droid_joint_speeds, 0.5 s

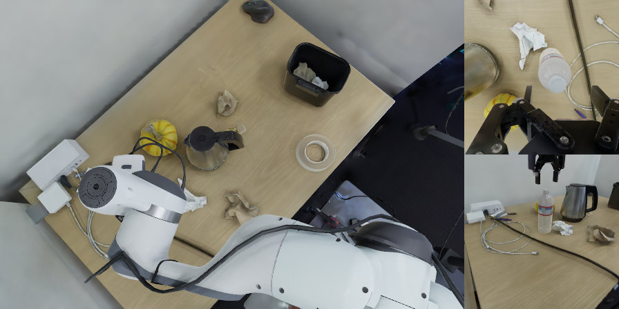R joints 10 17 11 -100 -3 117 22, 600 218 220, -1 -1 -100, 1 100 -1, 80. Camera 397 114 1069, 14 -16 -98, -75 -67 0

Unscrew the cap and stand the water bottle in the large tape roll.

[0.00, 0.02, 0.00, -0.03, -0.01, 0.05, 0.00, 0.09]
